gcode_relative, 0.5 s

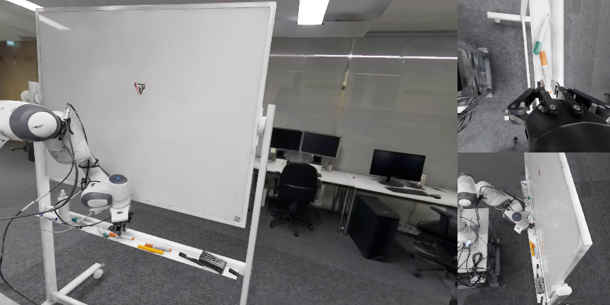R 541 13 46, 25 20 -95, 97 -2 26, 24. Camera -185 -739 702, 93 30 -20, 33 -94 11

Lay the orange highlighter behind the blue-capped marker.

G91 G1 X-1.2 Y-101.8 Z-1.7 A-0.1 B2.2 C-1.2 S24.3
